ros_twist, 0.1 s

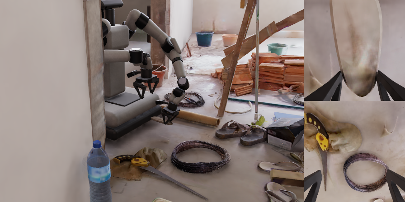R 356 -175 332, -1 1 -100, 0 100 1, 89. L 322 98 72, -26 -6 -96, 4 100 -7, 48. Camera 1239 -1474 866, -52 79 -34, 84 55 0

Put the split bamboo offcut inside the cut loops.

right_twist: {linear: {x: 0.000, y: 0.000, z: 0.000}, angular: {x: 0.00, y: 0.00, z: 0.00}}
right_gripper: {position: 0.089}
left_twist: {linear: {x: 0.004, y: 0.135, z: 0.085}, angular: {x: -0.14, y: 0.24, z: 0.64}}
left_gripper: {position: 0.006}
